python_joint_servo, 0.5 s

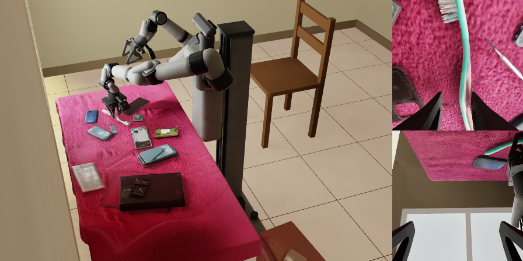R joints 48 57 113 -137 -53 -89 -15, 300 -381 224, 71 0 -71, 0 100 1, 89. L joints -59 -40 -77 -34 -128 -75 11, 402 -231 19, 1 -1 -100, 94 35 0, 30. Torso joints 507. Base. Camera 678 1724 1330, -27 -76 -59, -94 33 0
right.servo_j([0.831, 0.989, 1.972, -2.396, -0.934, -1.556, -0.255])
right.gripper.move(0.089)
left.servo_j([-1.036, -0.690, -1.346, -0.591, -2.228, -1.308, 0.192])
left.gripper.move(0.030)
torso.move(0.507)
base.move(0.000, 0.000, 0.000)

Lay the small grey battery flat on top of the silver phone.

left.servo_j([-1.260, -0.552, -1.294, -0.782, -1.600, -1.372, -0.224])
left.gripper.move(0.070)
